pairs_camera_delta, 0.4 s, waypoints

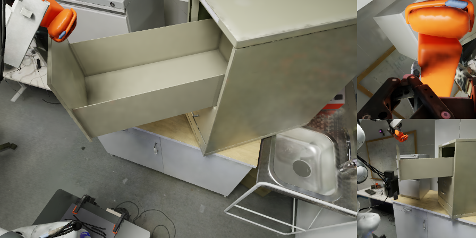R -338 -266 491, -3 -46 89, -65 69 33, 57. Camera 1115, 2 -56 -83

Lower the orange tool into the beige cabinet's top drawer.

position x=+118 y=+15 z=+72 rotation rx=+1.8 ry=-4.4 rz=+1.4 grip=-40
